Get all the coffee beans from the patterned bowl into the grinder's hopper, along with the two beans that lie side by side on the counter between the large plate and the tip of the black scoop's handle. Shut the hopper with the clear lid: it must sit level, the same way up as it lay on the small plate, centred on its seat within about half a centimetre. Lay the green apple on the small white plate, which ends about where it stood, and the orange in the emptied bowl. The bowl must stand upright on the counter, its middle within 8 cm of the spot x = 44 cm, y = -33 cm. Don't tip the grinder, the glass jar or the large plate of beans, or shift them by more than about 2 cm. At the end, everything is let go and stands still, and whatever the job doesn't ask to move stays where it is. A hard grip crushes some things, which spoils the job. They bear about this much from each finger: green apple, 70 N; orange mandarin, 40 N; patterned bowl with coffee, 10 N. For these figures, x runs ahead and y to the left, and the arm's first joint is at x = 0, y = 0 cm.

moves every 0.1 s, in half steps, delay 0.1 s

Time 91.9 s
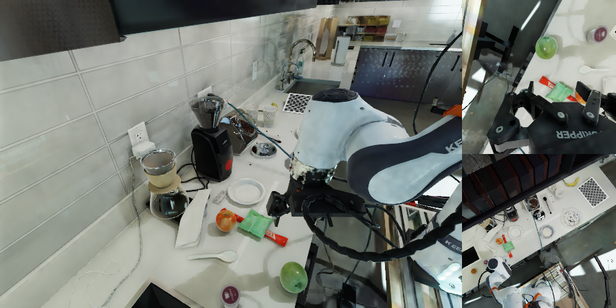C534 R533620347493600503400493498088e635492321

R483528433494502494500
R477518446495502497500
R474512454494504499500
R471508459494504501500
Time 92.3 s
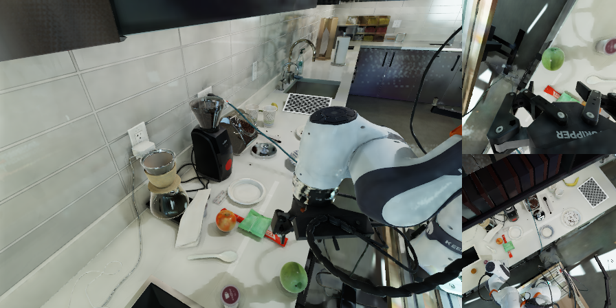C534 R536626339499600502400499497088e632491322

R469506462494504501500
R466504463495504504500
R465502465495504504500
R464502466495504504500
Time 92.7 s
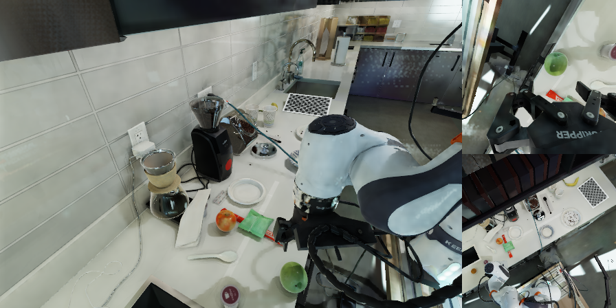C534 R538628336502600502400502497088e630491324

R464502466494504506500
R464502466494504506500
R462498470494504506500
R461494476496504507500
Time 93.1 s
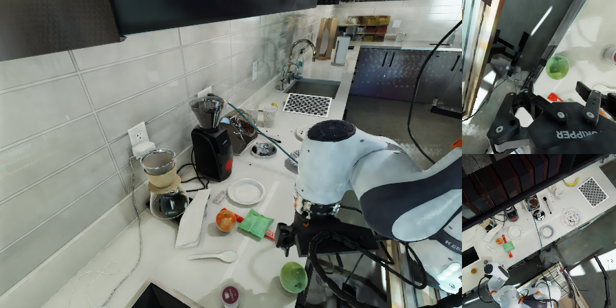C534 R538630334503600502400503497088e629491325

R460492478495504509500
R460490480495504509500
R460490480495504509500
R460490480495504509500
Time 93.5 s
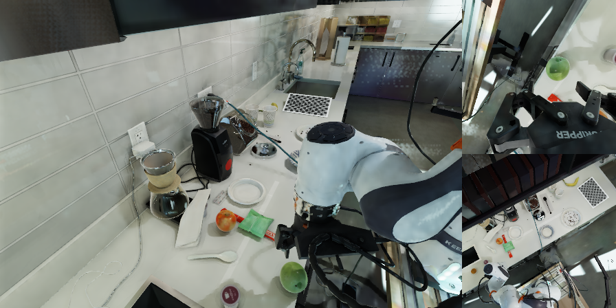C534 R538630334503600502400503498088e628491326

R467492482496502507500
R478496486
R489500491
R498500496
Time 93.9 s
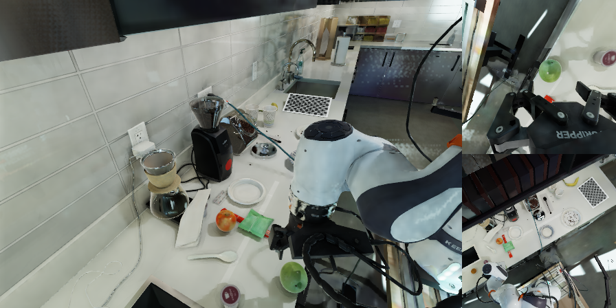C534 R533629331500600500400500499088e627491327

hold
R503500502
R502498504
R502498504
R502498504
R502498504
R502498504
R502498504
R502498504
R502498504
R502500504
R503500502
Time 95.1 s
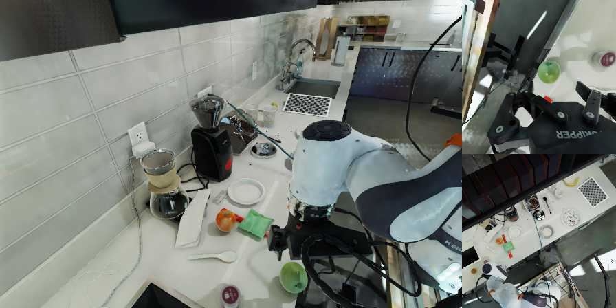C534 R533629331500600499400500499088e626491328

R503502502
R504502500
hold
hold
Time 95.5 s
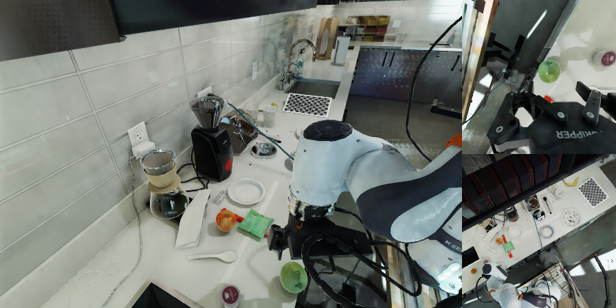C534 R533629331500600500400500499088e626491328

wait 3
R499528497
R499554494
R498580492
R495590485491504499500
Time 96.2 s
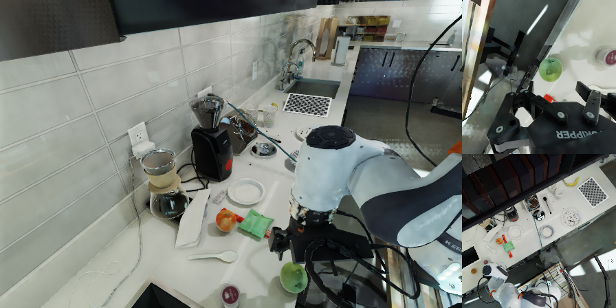C534 R534631333499600503400500497088e625491328

R490588478484506499500
R488578474479506499500
R488566474480506497500
R487554476485506498500
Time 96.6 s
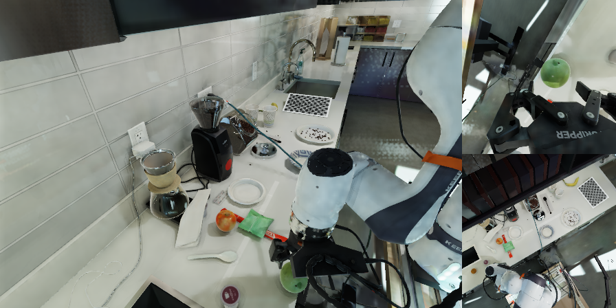C534 R535643334499600505400499496088e613493346

R485542479489506498500
R484528483493504500500
R485524486493504500500
R485522491496504500500
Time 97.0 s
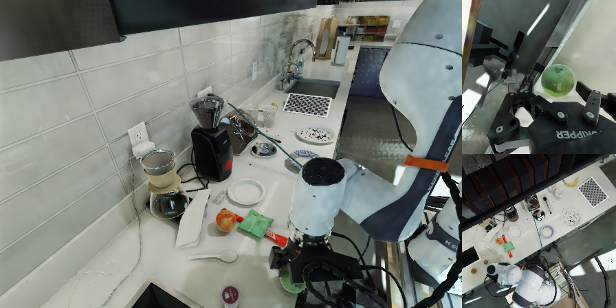C534 R535648332500600502400500497088e607496354

R486524492496504500500
R488526493496504500500
R488526493496504500500
R488522493494504501500
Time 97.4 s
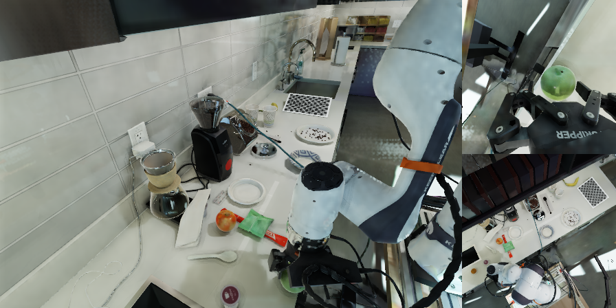C534 R535650332500600502400500497088e605497355

R488518493494504501500
R487512494496504500500
R489510495496504500500
R489508495496504500467
